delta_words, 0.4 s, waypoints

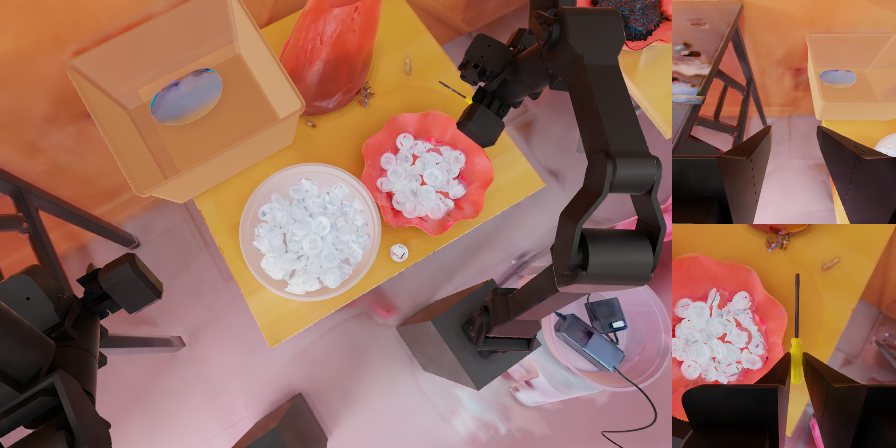R 233 654 381, -23 95 21, 54 -6 84, 8. L -313 520 67, -39 64 66, 85 -1 52, 40. Camera 796, -1 97 25, 100 1 0

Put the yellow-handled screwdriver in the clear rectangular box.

R left 189 up 62 away 24 tipaway 4 ccw 3 tipleft 11 close 8 L right 0 open 1
